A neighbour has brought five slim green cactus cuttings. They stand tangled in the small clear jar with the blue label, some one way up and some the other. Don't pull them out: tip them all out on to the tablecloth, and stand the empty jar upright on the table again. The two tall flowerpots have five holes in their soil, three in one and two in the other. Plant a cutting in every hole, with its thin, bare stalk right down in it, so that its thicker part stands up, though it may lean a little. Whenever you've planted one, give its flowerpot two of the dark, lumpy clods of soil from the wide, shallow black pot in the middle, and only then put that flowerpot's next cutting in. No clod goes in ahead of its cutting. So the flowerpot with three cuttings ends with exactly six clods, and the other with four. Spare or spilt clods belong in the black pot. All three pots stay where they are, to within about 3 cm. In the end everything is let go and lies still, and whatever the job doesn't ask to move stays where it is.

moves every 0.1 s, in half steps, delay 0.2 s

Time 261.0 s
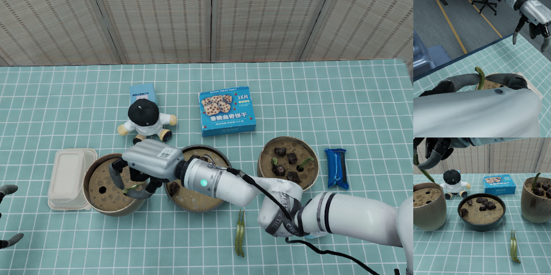C567 R453654284441559445423479560005e566596259 L388674275534581547494452587096e374600196

R484492505494504502500
R484490503494504504500
R486490503496502504500
R486492503496502504500
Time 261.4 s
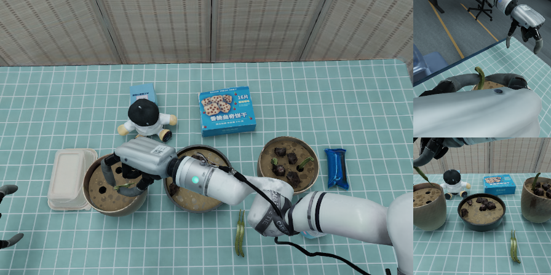C567 R450653285438555444425480563005e563597259 L388674275534581547494452587096e374600196

R486492505496502502500
R490494502
R496494502
hold
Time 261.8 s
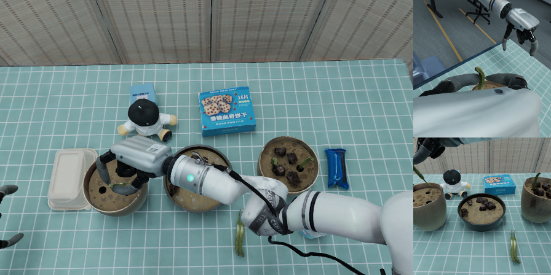C567 R448652285437552443426481565005e561598260 L388674275534581547494452587096e374600196

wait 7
R470512509488514505500
R441524517477528511500
R423536515467536515500
R421542521467540515500
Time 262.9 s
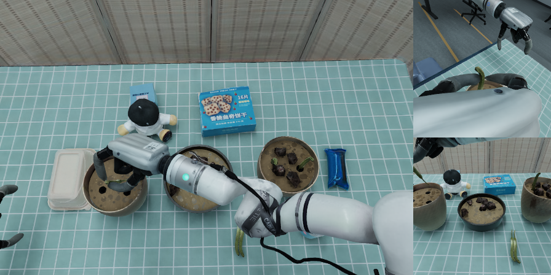C567 R442653287430547446433483572005e556601260 L388674275534581547494452587096e374600196

R437542515473532511500
R456540508482522507500
R478524507492510504500
R492508500
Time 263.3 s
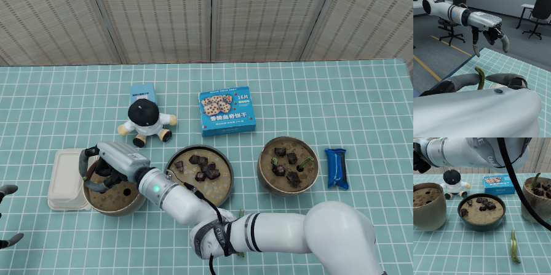C567 R429661291416532457452493588005e542608259 L388674275534581547494452587096e374600196

hold
hold
hold
R500512500
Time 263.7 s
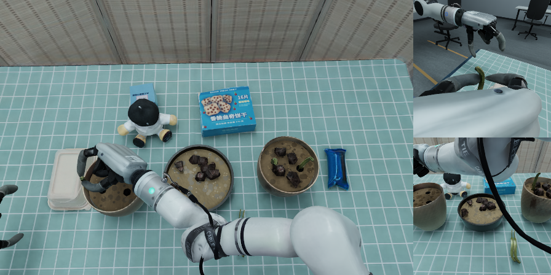C567 R428662291415531457453493588005e539610258 L388674275534581547494452587096e374600196

R498522500
R500530498
R502532498
R504534500
R504534500
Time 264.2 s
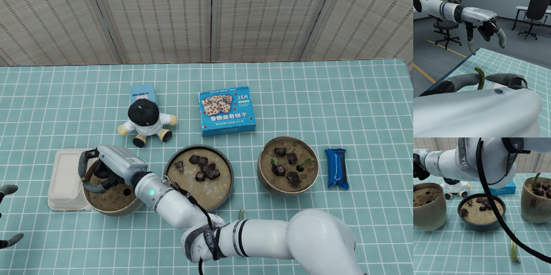C567 R428666291415530457453493588005e538614257 L388674275534581547494452587096e374600196

R504528498
R504524496
R502516496500500498532
R502512498498500498532
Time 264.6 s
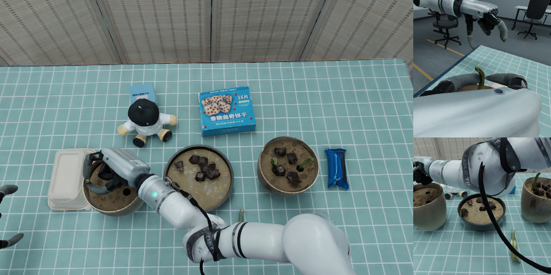C567 R428670291415530457453493588005e538618256 L388674275534581547494452587096e374600196

R502506500498500500519
R502502500500500500505
hold
hold
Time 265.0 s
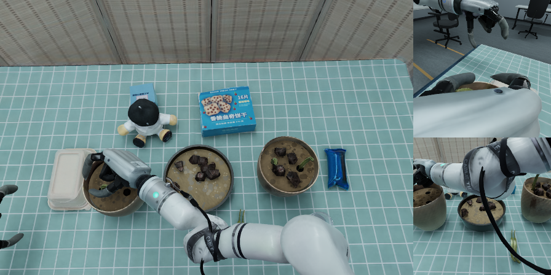C567 R428672291415531457453493588025e538618256 L388674275534581547494452587096e374600196

hold
R502484494
R504466490
R504440492
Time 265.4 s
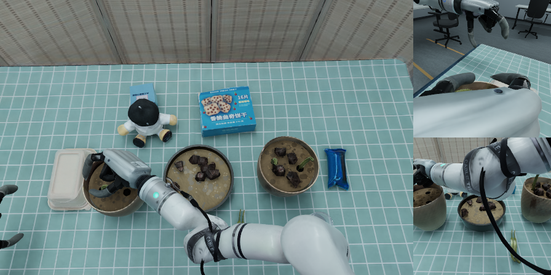C567 R429671290415531457453494588025e539616256 L388674275534581547494452587096e374600196

R502424496
R500446500
R500480500
hold
